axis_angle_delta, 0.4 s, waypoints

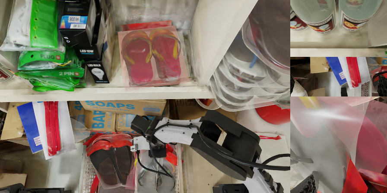R 170 -61 224, -17 -1 -98, 98 1 -17, 42. L 277 416 639, 47 -1 -88, -1 -100 1, 94. Camera 58 -2 1060, 40 -2 -92, -2 -100 1

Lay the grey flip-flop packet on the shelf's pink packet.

right position: -0.1 0.0 -0.3; rotation: 0.57 -0.67 0.48 0.3; gripper: 4.2
